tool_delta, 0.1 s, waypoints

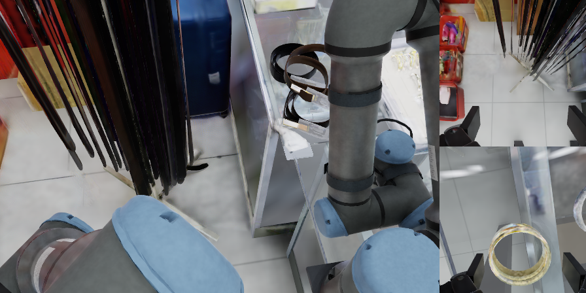R 339 997 455, 0 100 0, 100 0 -2, 80. L -463 424 462, -6 88 47, 99 -2 15, 88. Camera 1032, 0 83 55, 100 0 0

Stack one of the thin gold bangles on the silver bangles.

R500498505500500500498
